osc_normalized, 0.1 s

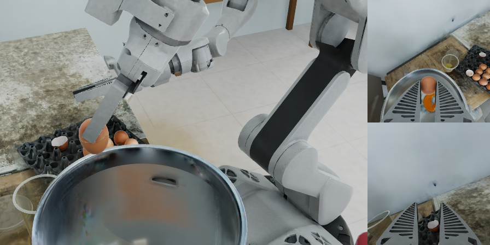R 583 -175 174, 97 -18 -14, -22 -90 -39, 55. L 704 249 400, 49 -22 -84, -66 -72 -19, 36. Base. Camera 886 755 805, -44 -66 -61, -83 55 0

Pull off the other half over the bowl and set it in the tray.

[0.144, 0.286, 0.165, -0.056, -0.057, 0.176, 0.06, 0.000, 0.000, 0.000, 0.000, 0.000, 0.000, 0.45, 0.000, 0.000, 0.000]
